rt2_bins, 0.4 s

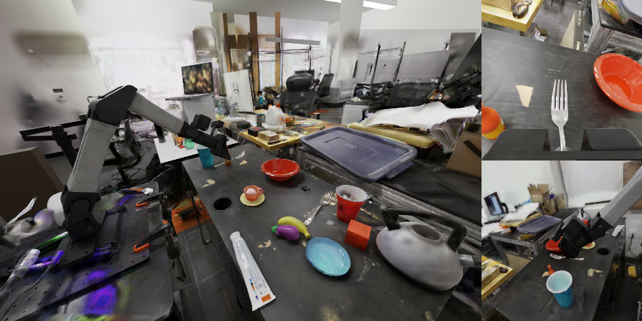R 533 150 88, 83 -5 -56, 9 -97 22, 6. Camera 267 -546 419, 39 82 -42, 88 -47 -9

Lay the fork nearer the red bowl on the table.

0 122 138 87 127 129 126 255
